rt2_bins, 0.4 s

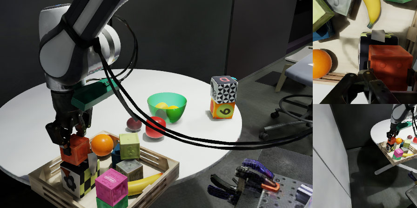R 601 71 134, -2 2 -100, -2 100 2, 48. Camera 102 525 570, 44 -78 -44, -87 -49 0

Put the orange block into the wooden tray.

0 128 129 129 128 128 128 230
